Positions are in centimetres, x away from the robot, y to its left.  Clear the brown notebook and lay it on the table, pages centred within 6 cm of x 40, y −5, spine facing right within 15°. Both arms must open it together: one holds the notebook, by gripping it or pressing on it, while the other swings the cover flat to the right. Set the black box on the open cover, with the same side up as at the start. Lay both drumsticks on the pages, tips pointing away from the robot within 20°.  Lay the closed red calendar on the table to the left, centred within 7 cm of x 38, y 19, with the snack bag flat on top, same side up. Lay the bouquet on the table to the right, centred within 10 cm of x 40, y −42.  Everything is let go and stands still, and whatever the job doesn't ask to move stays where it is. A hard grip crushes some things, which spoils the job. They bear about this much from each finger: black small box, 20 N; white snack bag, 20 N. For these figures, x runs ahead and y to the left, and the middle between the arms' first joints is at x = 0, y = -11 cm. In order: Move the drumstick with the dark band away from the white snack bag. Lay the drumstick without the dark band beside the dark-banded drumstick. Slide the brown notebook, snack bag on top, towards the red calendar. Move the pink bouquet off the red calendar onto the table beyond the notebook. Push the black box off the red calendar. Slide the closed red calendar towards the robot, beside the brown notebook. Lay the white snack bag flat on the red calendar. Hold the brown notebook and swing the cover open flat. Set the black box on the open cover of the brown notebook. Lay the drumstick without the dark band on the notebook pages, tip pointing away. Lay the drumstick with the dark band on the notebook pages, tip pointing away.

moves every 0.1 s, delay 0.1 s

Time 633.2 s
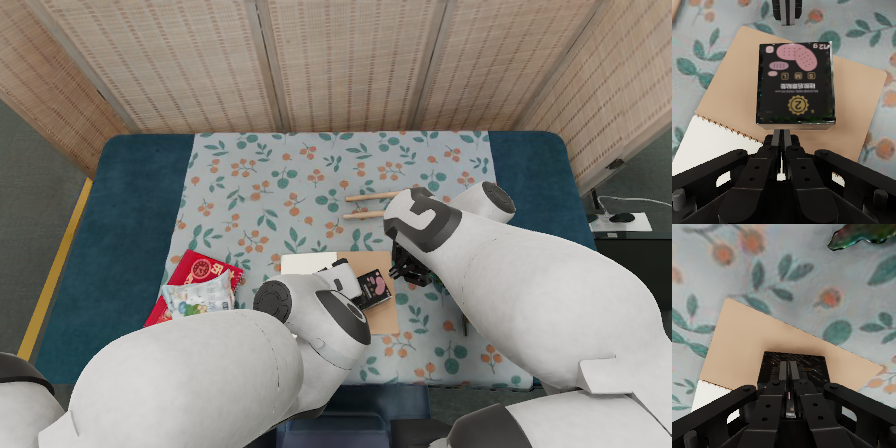C567 R532703304462591487550509414002e543560233 L502701293532592525542510410001e450560225

R509478529507463495540 L424476490494498507499e471478434
R507484540509454495540 L399480490493497509499
R507492546510449494534 L386482490493497509499
R508500549510446493522 L388485490493497509499
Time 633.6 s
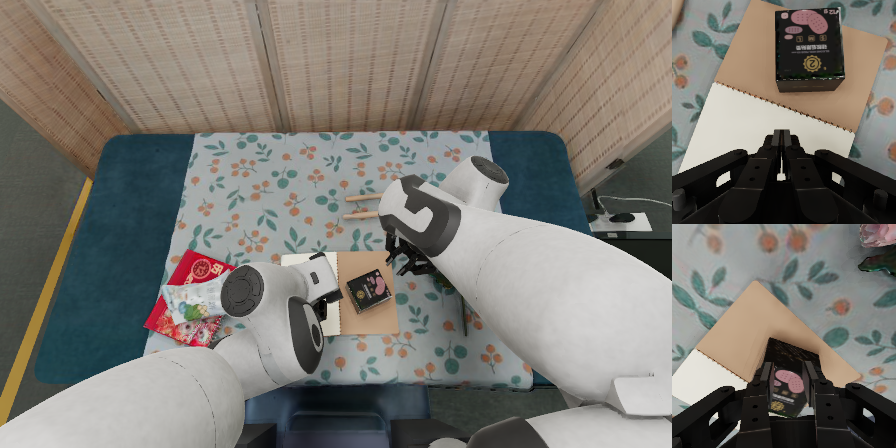C567 R532696308469593480577512437032e544560232 L485695292526594520539508408001e444555212

R510507550509445492510 L394486491494497509499
R511511551508444491500e474525536 L398488492494497509499
R512511552508445491500e478524534 L401489493494497508499
R511509553508445494500 L402489493494498508499
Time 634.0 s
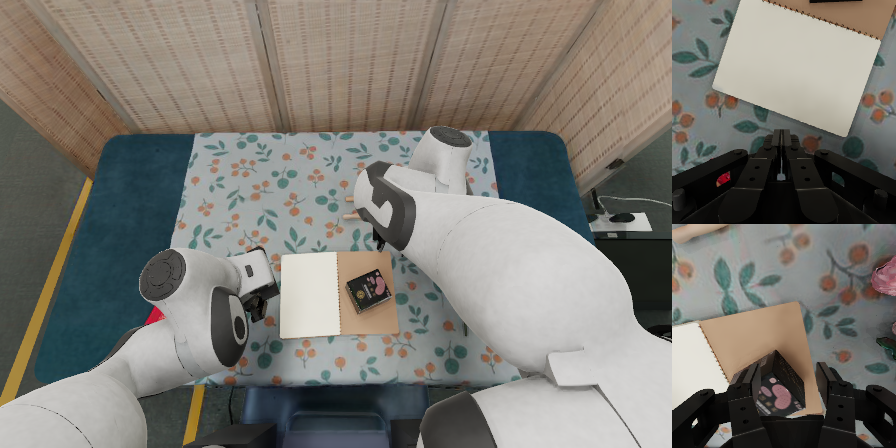C567 R530695317487596476599511490048e538563236 L454691290518597513539505408001e439552199

R512507553508445496500 L402490494494499508499
R512505555509445499500 L402490495494500509499
R511504556510445501500 L402489496494500508499
R510505556510445503500 L404489499494500508499
